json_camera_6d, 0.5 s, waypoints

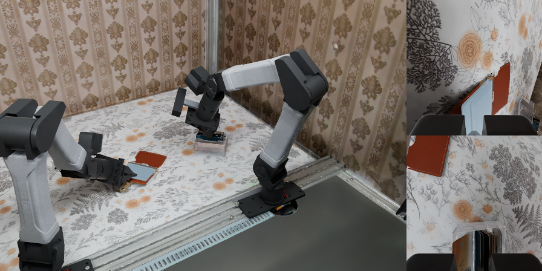R 20 -5 1233, -28 53 80, 15 -80 58, 8. L -213 120 1165, 33 14 93, 26 -96 5, 0. Camera 762, 0 -84 -55
{"right": {"position": [0.020, -0.005, 1.233], "rotation": [-0.948, -0.282, -0.147, 0.147, -0.799, 0.583], "gripper": 0.008}, "left": {"position": [-0.213, 0.120, 1.165], "rotation": [-0.908, -0.225, 0.352, 0.259, -0.964, 0.052], "gripper": 0.000}}

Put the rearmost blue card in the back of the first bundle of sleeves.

{"right": {"position": [0.021, 0.000, 1.238], "rotation": [-0.951, -0.277, -0.140, 0.145, -0.796, 0.588], "gripper": 0.008}, "left": {"position": [-0.213, 0.126, 1.165], "rotation": [-0.910, -0.223, 0.350, 0.266, -0.961, 0.079], "gripper": 0.000}}
